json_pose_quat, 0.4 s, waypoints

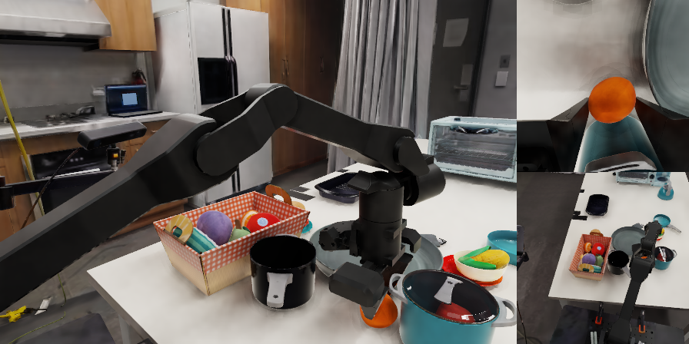R 515 -83 35, 5 -1 -100, 99 15 5, 54. Camera 109 -312 367, 60 75 -27, 78 -63 -3
{"arm": {"position": [0.515, -0.083, 0.035], "rotation": [0.024, 0.651, 0.759, 0.011], "gripper": 0.054}}

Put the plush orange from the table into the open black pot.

{"arm": {"position": [0.513, -0.079, 0.037], "rotation": [0.023, 0.651, 0.759, 0.010], "gripper": 0.039}}
